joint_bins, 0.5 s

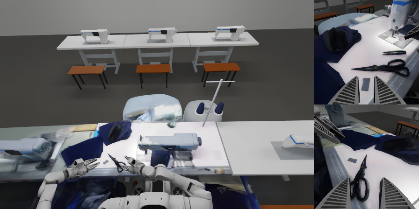R joints -53 -18 -61 -130 45 -62 -28, 349 268 108, 42 72 -56, 86 -51 0, 68. L joints 144 64 -56 -86 -47 -3 -61, 352 503 116, 57 -51 -64, -67 -74 0, 33. Camera -70 -28 1319, 66 2 -75, 0 -100 -2

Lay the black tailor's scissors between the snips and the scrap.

done
